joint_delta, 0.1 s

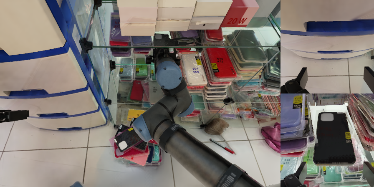R joints -50 -99 -104 -22 56 29, 680 -123 354, 80 -6 -59, -7 -100 0, 88. L joints -44 -53 -111 -85 71 39, 368 393 426, 47 0 -88, 3 -100 2, 88. Camera 162 -19 916, 50 -1 -87, -1 -100 0

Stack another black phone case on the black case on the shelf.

R565585422458456560500
